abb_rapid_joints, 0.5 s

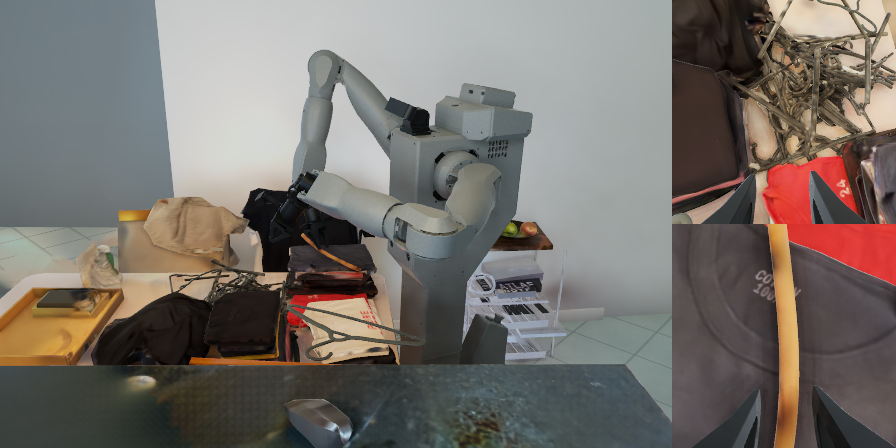R joints 33 -151 7 133 -60 16 22, 324 -224 170, -15 46 -88, 97 25 -4, 32. L joints 88 48 -84 -116 139 40 -50, 560 12 324, 39 -43 -81, -52 -83 19, 32. Torso joints -343. Base. Head -6 64. Camera 983 1616 963, -34 -88 -34, -93 36 0
T_ROB_R: MoveAbsJ [32.6,-150.7,6.8,132.6,-60.2,16.0,22.1], vmax, fine, tool0;
T_ROB_R: g_MoveTo 32.0;
T_ROB_L: MoveAbsJ [87.9,48.3,-84.3,-116.2,138.7,40.5,-50.2], vmax, fine, tool0;
T_ROB_L: g_MoveTo 32.1;
Set_torso [-342.8];
Set_base [0.0,0.0,0.0];
Set_head [-5.9,63.5];

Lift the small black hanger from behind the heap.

T_ROB_R: MoveAbsJ [22.8,-148.1,11.9,131.3,-61.8,18.6,30.0], vmax, fine, tool0;
T_ROB_R: g_MoveTo 32.9;
T_ROB_L: g_MoveTo 32.8;
